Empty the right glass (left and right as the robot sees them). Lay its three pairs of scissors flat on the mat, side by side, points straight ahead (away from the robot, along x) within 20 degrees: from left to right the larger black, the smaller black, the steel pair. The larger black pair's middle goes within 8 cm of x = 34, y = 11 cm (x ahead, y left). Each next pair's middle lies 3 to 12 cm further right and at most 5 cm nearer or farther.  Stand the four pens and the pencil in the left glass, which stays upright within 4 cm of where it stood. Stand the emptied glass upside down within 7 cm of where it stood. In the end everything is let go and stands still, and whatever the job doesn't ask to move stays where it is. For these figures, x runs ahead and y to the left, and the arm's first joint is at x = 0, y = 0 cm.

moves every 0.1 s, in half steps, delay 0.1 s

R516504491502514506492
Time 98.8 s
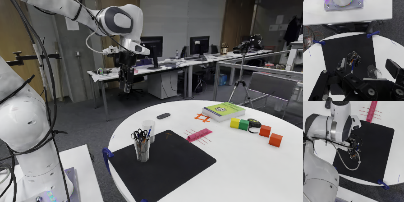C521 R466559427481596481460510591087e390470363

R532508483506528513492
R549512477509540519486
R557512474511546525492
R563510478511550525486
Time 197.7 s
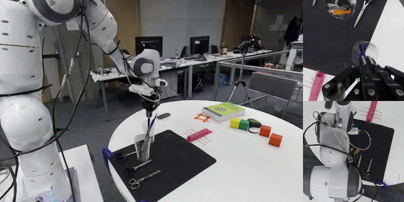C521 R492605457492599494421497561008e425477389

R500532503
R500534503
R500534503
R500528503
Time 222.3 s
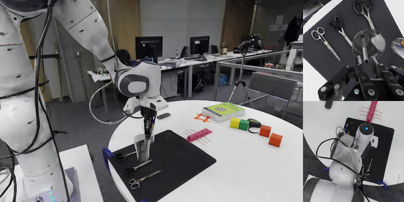C521 R490613420492600503506498600024e418472375

R505508506
R505504506
R505500506
R504498505
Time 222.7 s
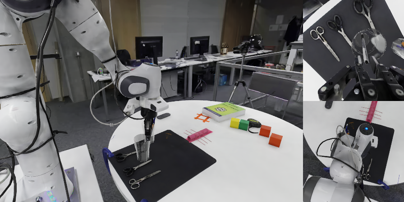C521 R491615421492600503506498600024e419472376

R501498502501500502489
R500498500501500502489
R499498498500500500492
hold
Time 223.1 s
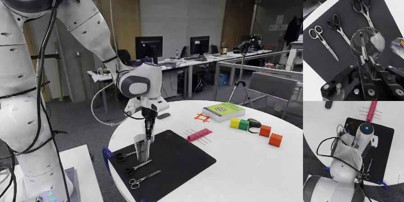C521 R491614421492600504506497600012e419472376

hold
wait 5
R497498497498500501487
R497498497498500501487
R497498497498500501489
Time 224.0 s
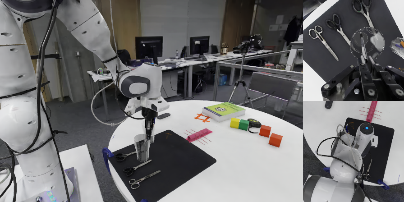C521 R491614421492600504506497600011e419472376

R497498497498500501489
R497498497498500501489
hold
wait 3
R500478500
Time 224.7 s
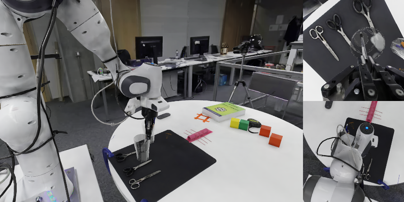C521 R491614421491600503505498600011e419472376

R500458500
R514422501
R527394501
R533368498
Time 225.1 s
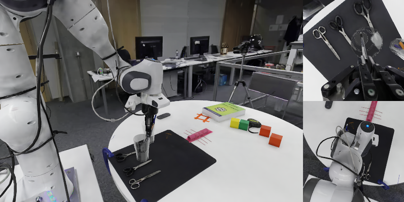C521 R491609421490599502505498600011e416471374

R533354498
R521346497
R513342500
R507390502
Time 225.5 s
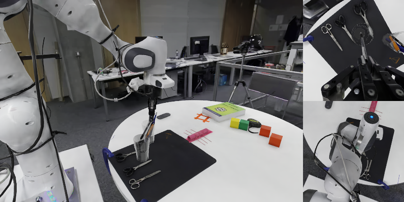C521 R496584420490599502505498600011e406470368

R504438505
R503482503
R504504505
R507510505
